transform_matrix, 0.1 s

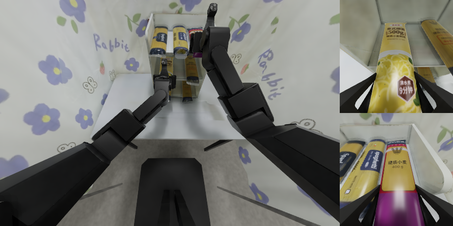R 716 -123 356, 86 -1 -52, -2 -100 -1, 74. L 673 46 194, 85 -4 -53, -5 -100 0, 74. Base. Camera 218 26 587, 50 -1 -87, -1 -100 1
right matrix: 0.515 -0.021 0.857 0.716 -0.019 -1.000 -0.013 -0.123 0.857 -0.009 -0.515 0.356; gripper: 0.074
left matrix: 0.530 -0.052 0.847 0.673 -0.027 -0.999 -0.044 0.046 0.848 0.000 -0.530 0.194; gripper: 0.074
base: 0.000 0.000 0.000

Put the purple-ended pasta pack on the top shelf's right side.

right matrix: 0.525 -0.025 0.851 0.718 -0.019 -1.000 -0.018 -0.124 0.851 -0.006 -0.525 0.352; gripper: 0.033
left matrix: 0.538 -0.050 0.842 0.678 -0.032 -0.999 -0.039 0.046 0.843 -0.006 -0.539 0.193; gripper: 0.034
